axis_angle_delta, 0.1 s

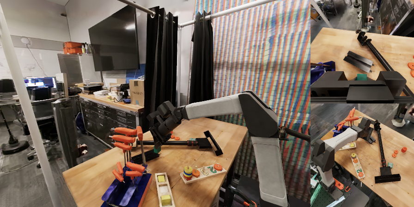R 469 36 94, 67 13 -73, 19 -98 -1, 28. Camera 62 454 470, 69 -68 -24, -71 -71 -2

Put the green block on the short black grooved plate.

position: 1.6 -0.7 0.6; rotation: 0.04 -0.52 -0.86 3.5; gripper: 1.7
